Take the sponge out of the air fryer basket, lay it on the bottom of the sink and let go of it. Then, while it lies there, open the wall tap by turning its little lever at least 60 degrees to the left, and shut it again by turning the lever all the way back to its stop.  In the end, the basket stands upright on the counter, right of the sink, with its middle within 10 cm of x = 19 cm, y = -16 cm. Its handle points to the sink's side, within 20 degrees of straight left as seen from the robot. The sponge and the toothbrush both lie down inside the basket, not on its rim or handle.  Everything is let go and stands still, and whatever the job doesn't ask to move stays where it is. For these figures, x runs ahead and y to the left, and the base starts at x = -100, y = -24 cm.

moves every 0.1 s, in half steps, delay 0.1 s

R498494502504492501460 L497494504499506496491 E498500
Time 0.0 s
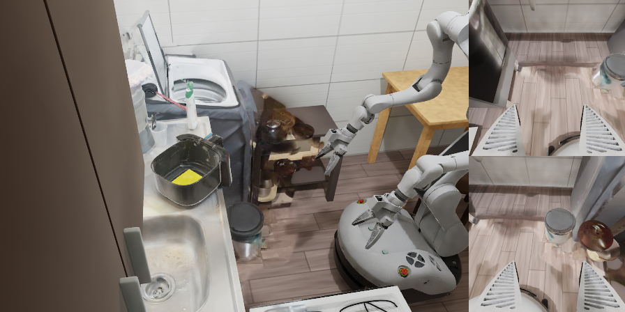C539 R612833640452587491480499598119e728726651 L632829522450586490482501598119e750726535 E500530

R493490503508484500460 L494488509496514489491
R489484506513476498460 L486478509489522492495
R484478507516472501467 L482474507487526495500
R486480511514478501476 L489482502489520496500
R488482512512478500500 L490480500489520496500
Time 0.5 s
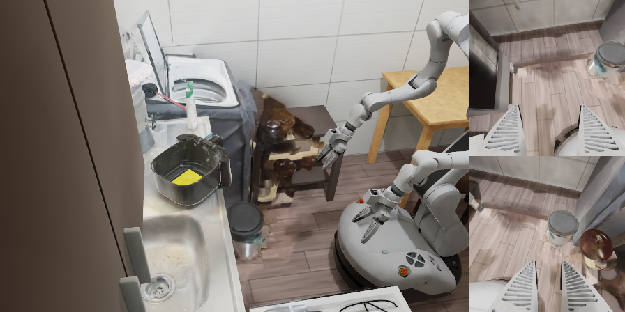C539 R610830640454588490464492593043e726727658 L631826525454589492498508600110e746725529 E500530

R484478507514472501500 L486476508487524495500
R486482509514478501500 L487480502488520498500
R483480513514478501500 L488480500488520498500
R484478507514474501500 L489478506487524495500
R483480513512478502500 L487478502489520496500
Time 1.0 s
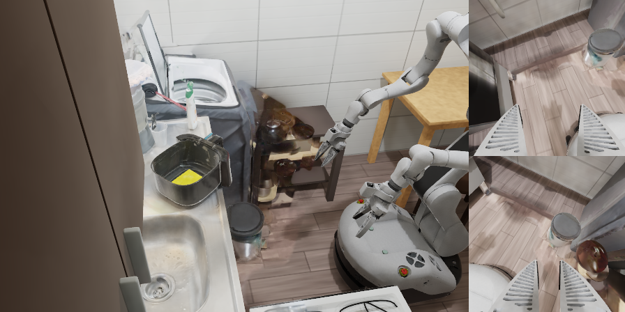C539 R608826640457590490445482581040e720726668 L629822529457590493518517597110e740723521 E500530

R483480513514478501500 L484478499489520496500
R484478509516474501500 L485476505489524496500
R482478511512478502500 L484476499490520498500
R483480513512478500500 L484476497488520498500
R484478509514472501500 L487476506486524497500
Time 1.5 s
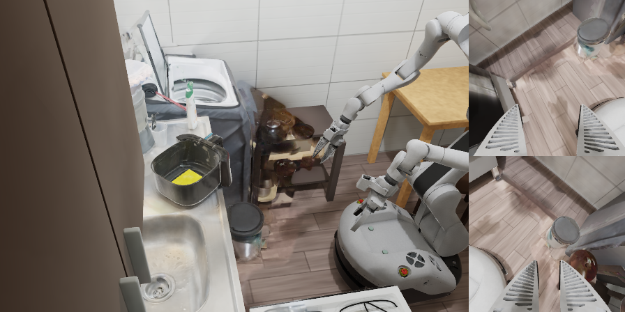C539 R606822641459591491429475566040e713724678 L627818532459591493537523590110e732719513 E500530

R480476510512478502500 L484476499488518498500
R480476510512478502500 L482476499490520498500
R482476507514472503500 L483474505488524498500
R480476508512478502500 L484476499490518498500e469482482
R480476508510478502500 L482474499490518498500
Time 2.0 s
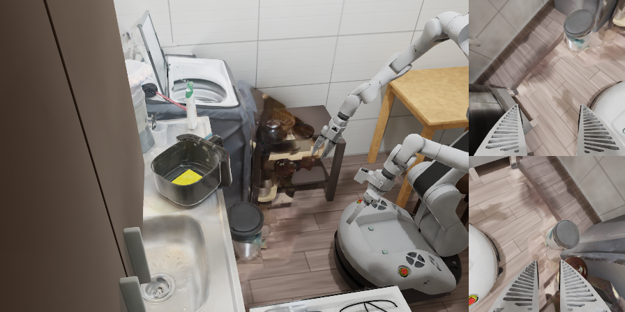C539 R604818642461592492416469545040e705719688 L625813535461592493555529578110e723714506 E500530

R482476507512472502500 L486476509489524496500
R482478509510476502500 L482474500490520498500
R480476508510476502500 L476470497490518500500
R482474507514472503500e475478524 L481472504490522498500
R480476506512478502500e480482517 L479474502492518498500
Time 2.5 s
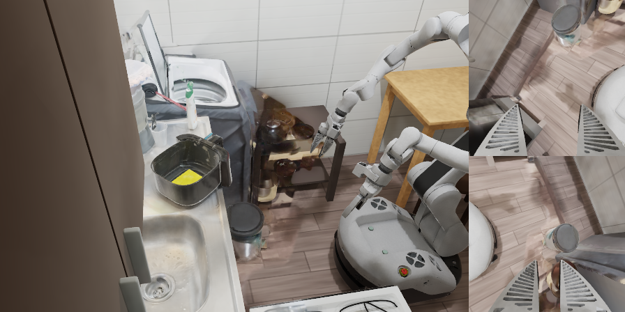C539 R602814644463593492409466523040e699714695 L623809539464593494570532564110e714708502 E500530

R485478501508478502500 L476470499492518500500
R485476503510472502500 L482470509490524498500e463472489
R487478506510476502500 L479472504492520500500
R485476505510476502500 L480474508494518499500
R487476504512472500500 L483474513493522497500
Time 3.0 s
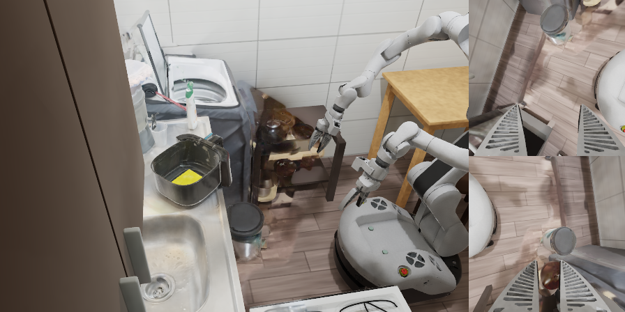C539 R599809645465593493406465500040e693708700 L621804541466594494581533548110e705701499 E500530

R485478505510476502500 L478472508492520500500
R483476505508476502500 L475468505492520500500
R491476506510472500500 L483470513492522498500
R489476506510476500500 L476470508494518501500e478478498
R489478504510476500500 L480472510494518501500
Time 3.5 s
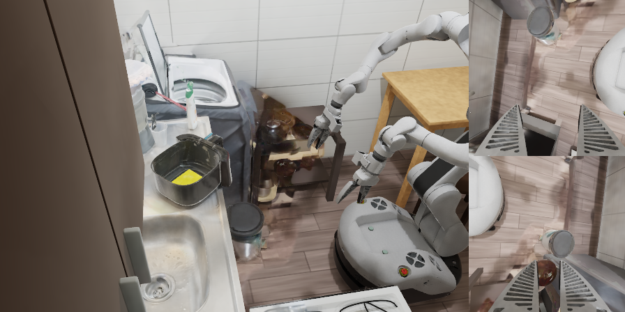C539 R598804646467594493409466475040e689702704 L619799544468594494590533530110e696693497 E500530

R489476504510472500500 L489476514493522497500
R489478506508476502500 L486474511494520499500
R488478508508476502500 L478470510494518501500
R493478507510472500500 L487474516493522497500
R491480506510476500500 L483472515494518499500
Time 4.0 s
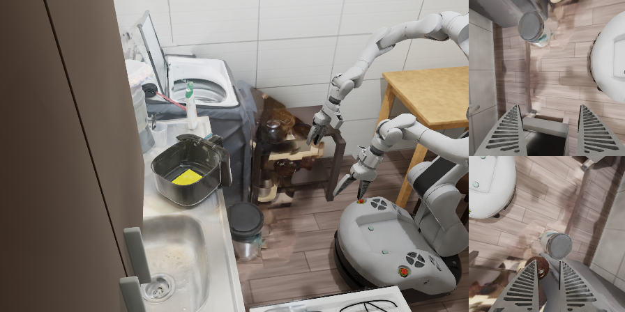C539 R596800646469595493417469453040e685697707 L618795548470595494594530512110e691687497 E500530

R493480507510476500500 L479470512496518501500e484478501
R493478507510472500500 L487474516494520497500
R492480509508476500500 L491478513494518497500
R494478509508476500500 L485474513494518499500
R496478509508474500500 L489474516494520499500
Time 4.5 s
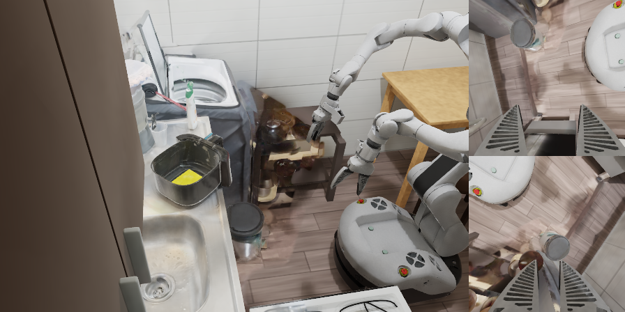C539 R595795647471595494430474433040e682693709 L616790551472596495596528495110e685680498 E500530

R494478509508476500500 L486472518496518499500
R496478511508476500500 L488472518496518497500e471452504
R496476509508474500500 L492472519494520497500e466446508
R496478509508474500500 L479462516496518501500
R496478509508474500500 L486468520496518499500
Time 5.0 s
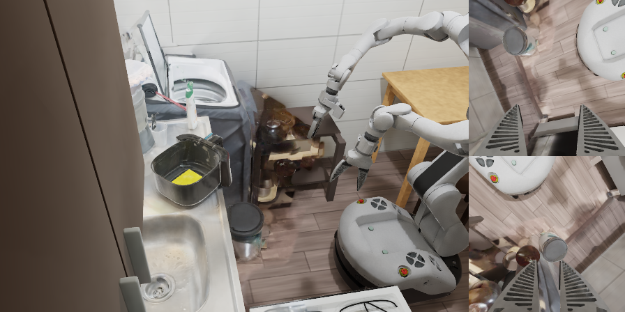C539 R595789648473596494447480418040e680689710 L614784555474596495595524479110e679672499 E500530

R498478512511474498500 L498476520497518495500
R498478512508476500500 L496476520496516497500e473452511
R497476507506476499500 L499478518496516497500e473446515
R498478510508474500500 L482462519496516499500
R498476510508474500500 L488466522496516497500
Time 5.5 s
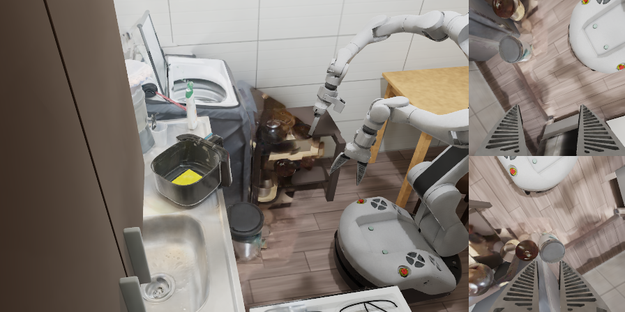C539 R595784650476597495466486407040e677685710 L614779560477597495591520464110e674662501 E500530

R500484508504484499500 L497482514498510498500
R500484508504486499500 L500484512498510498500e486460511
R504482509506482499500 L503482515499512496500e480450517
R502478511506478499500 L486464522498514500500
R502482511506482499500 L491472517498512500500
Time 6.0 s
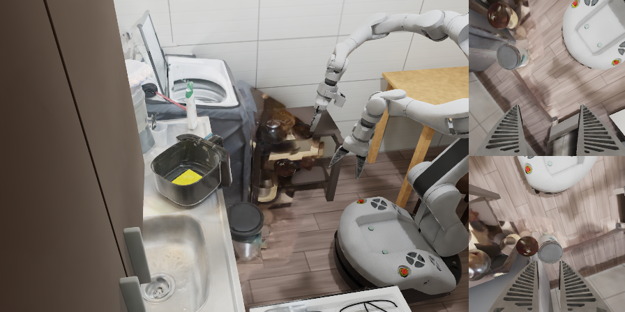C539 R595779651478597495483491402040e675683711 L614774564479598496587517454110e671654504 E500530

R502480509504482499500 L501480516498510498500
R504480509505480497500e487480502 L505480517499510496500e486460520
R502478511506478499500 L502476519499512496500e485452524
R493470507504482501500 L488468518498510502500
R500476508504484499500 L495474517498508500500
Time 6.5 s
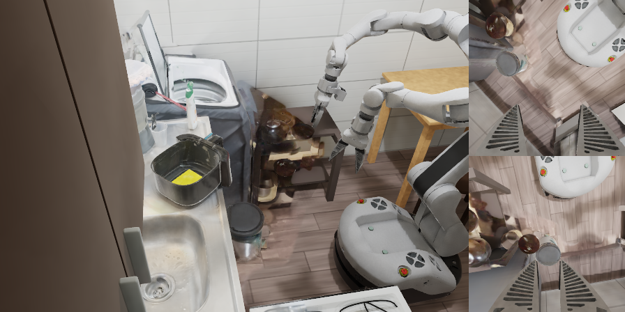C539 R597775653480598496500496400040e672679711 L614769568481598497583514446110e668646508 E500530

R505478507504484499500 L504478519499508496500
R509478506504482499500 L504476521499508496500e491460523
R508478510505482497500 L502474521498508498500e491454525
R505484507502486498500 L493474517500508500500
R505484505502488498500 L497478516
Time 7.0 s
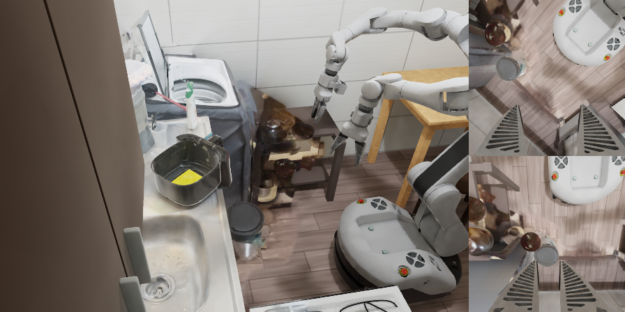C539 R598770655482598497515499401040e670677710 L614763572483599497579511440110e666639512 E500530

R509480508502486498500 L503478517500504498500
R508478510502484498500 L504476521499506496500e495460526
R509476508502484498500 L506476522499506496500e494456529
R504474509504486499500 L496468522500506500500
R501480506502490498500 L499480514
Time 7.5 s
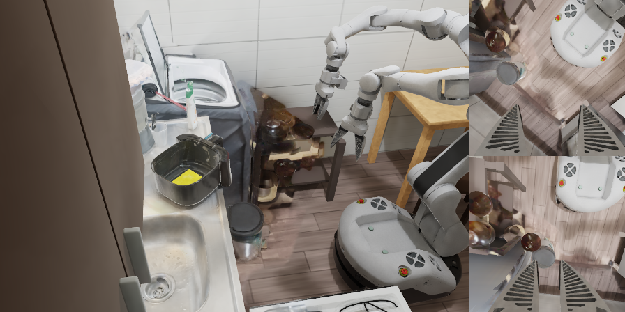C539 R601765657485599497528501404040e669674711 L615758577486599497577509437110e665632516 E500530

R503484505500492498500e495480503 L503482515
R509482504500490498500e497476506 L506478520501502496500e499466524
R500470508502488500500 L508476522e499460528
R506474509502488498500 L498470520
R511478508502488498500 L502474519500500498500
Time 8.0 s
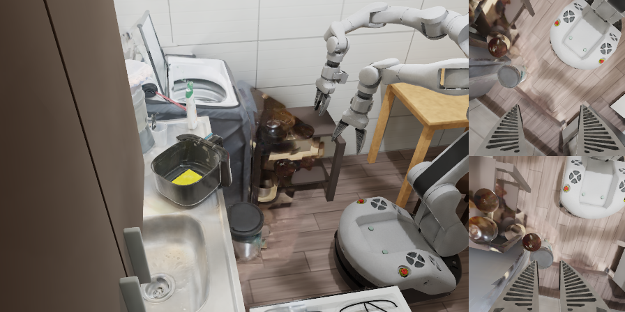C539 R602761659487599497536502407040e668671711 L616754581488599498576508436110e665626520 E500530

R511480508502488498500 L506476522
R511480508502490498500 L506478520501502496500e502472523
R513478507500492498500e499476506 L507478518e503466525
R515476509501492496500e500472508 L500472520
R504466511502492500500 L504474521500500498500
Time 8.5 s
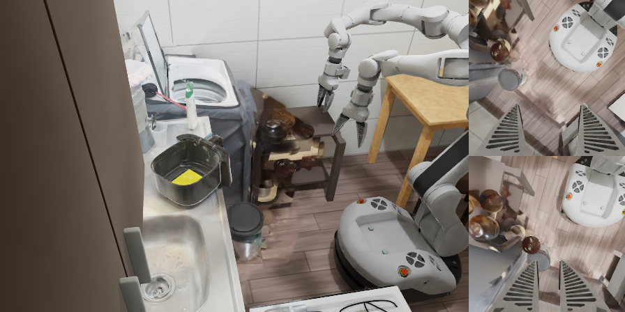C539 R607757661490599498545502411040e668668712 L618748586490600498576506435110e665621524 E500530

R509468508502492500500 L508476520
R515474509502490498500 L508478520501500496500e504472523
R514476511501490496500 L508476520e505468527
R516476511501492496500 L502472521
R513474509500492498500 L504476519500500498500
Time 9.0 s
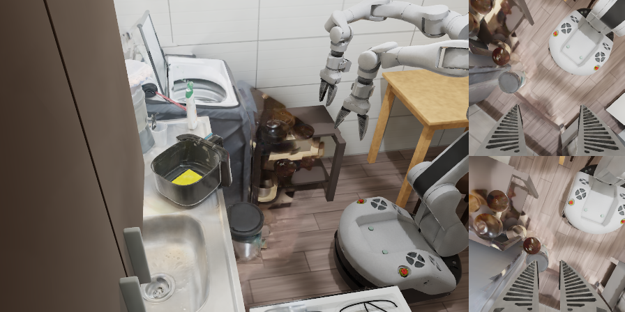C539 R610751663493600499551502414040e668663713 L620743590493600499576505436110e666616529 E500530

R502466509500494502500 L508478520
R497458506500496502500 L508478520501500496500e508474524
R502462509 L510476520e509470526
R495456505499496504500 L502474521
R505464505500496500500 L506476522500502498500
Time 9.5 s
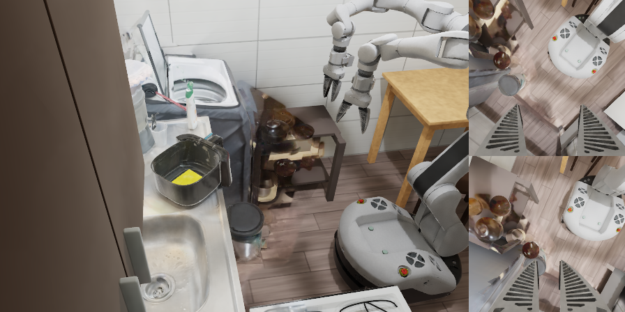C539 R615746666497600499555501416040e669653715 L622738595495600499577503436110e667611533 E500530

R497458504500496502500 L508476520
R497460506500496502500 L510476520501500496500e510476522
R499462506500496502500 L510478520e511472527
R499464504 L504476519500500498500
R501468504502496502500 L506476520
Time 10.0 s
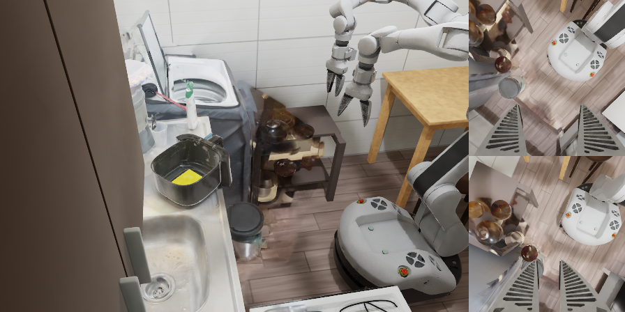C539 R619740669499600499557500418040e671642716 L624732600498600499577501436110e668607538 E500530

R507474503 L510476522
R505472505500498500500 L510476520500500498500e514476523
R509474506 L511476518501500496500e515474527
R499476506 L503480517
R496486501 L500490508
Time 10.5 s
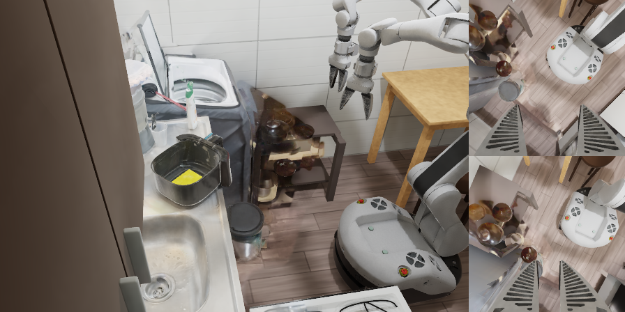C539 R622735670500600499558499418040e673636717 L626727604500600500577500436110e670603542 E500530

R500496500e500484498 L502498502
Re498486498 L504498503
R494494499 L504498503
L504498501
hold
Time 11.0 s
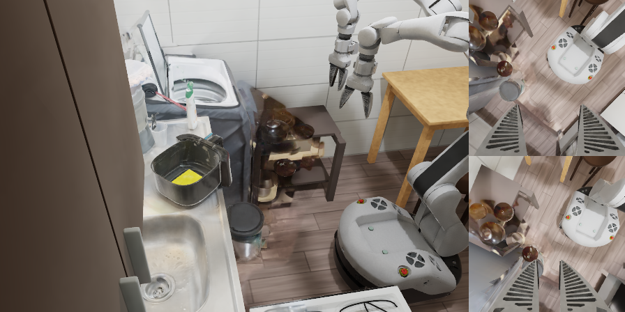C539 R621734670499600500558500419040e673633717 L626727605500600500576500436110e670603543 E500530

hold
hold
B505501500
B510502500
B515503500
B519503500
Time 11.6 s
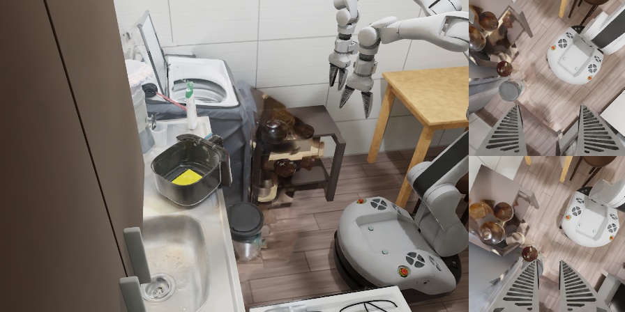C539 R621734670500600500558500419040e673633717 L626726605500600500576500436110e670602543 E500530

B521504500
B522505501
B522505501
B522506500
B522506500
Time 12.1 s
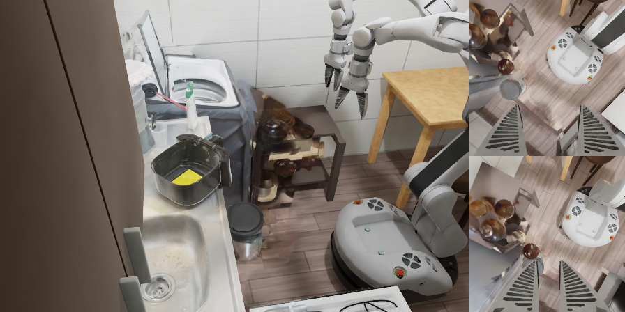C539 R615734669499600500558500419040e667633715 L620726603500600500576500436110e665602541 E500530

B522506500
B522506500
B522506500
B522506500
B522506500
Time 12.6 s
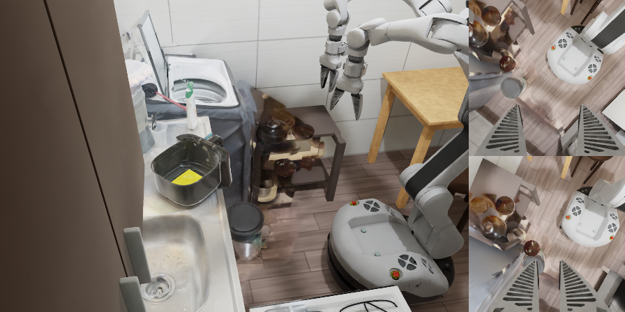C539 R609734666499600500558500419040e661633713 L614726601500600500576500436110e659602539 E500530

B522505500
B522505500
B522505501
B523506500
B523506500
